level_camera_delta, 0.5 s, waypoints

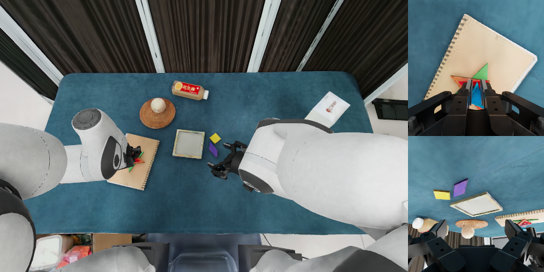R 45 768 267, -60 64 48, -63 0 -77, 85. L -288 804 259, 0 100 0, -96 0 -27, 12. Camera 867, -1 91 41, 100 1 0

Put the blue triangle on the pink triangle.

R500500500500500500500 L502507500501499500488
